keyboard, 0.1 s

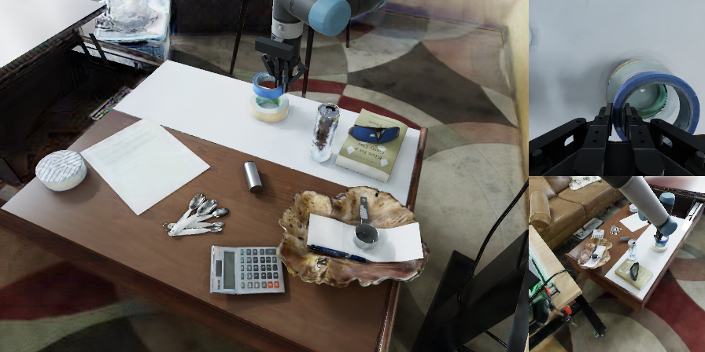R 67 586 829, 0 100 0, -87 0 49, 12. Camera 691, 2 76 65, 100 -3 0

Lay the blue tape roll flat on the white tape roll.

> r1 x12
